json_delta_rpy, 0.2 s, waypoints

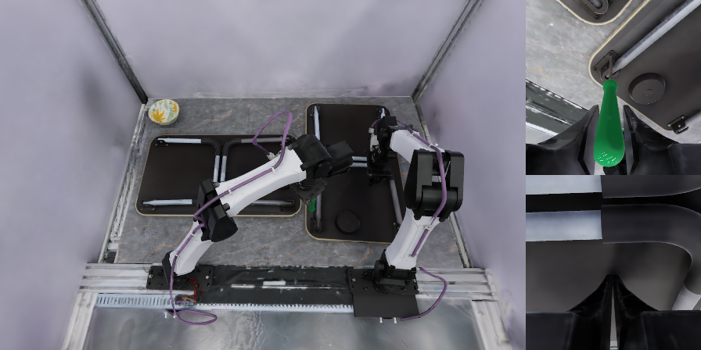R 337 -328 23, 7 0 -100, -7 -100 -1, 0. L 204 -82 178, 20 6 -98, 68 -73 9, 22. Camera -134 17 944, 47 4 -88, 2 -100 -3

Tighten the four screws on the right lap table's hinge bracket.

{"right": {"position": {"x": 0.0, "y": 0.0, "z": -17.0}, "rotation": {"roll": 0.0, "pitch": 0.9, "yaw": 0.0}}, "left": {"position": {"x": 1.3, "y": -3.8, "z": -15.3}, "rotation": {"roll": 1.5, "pitch": 0.9, "yaw": 0.0}, "grip": 0.00}}
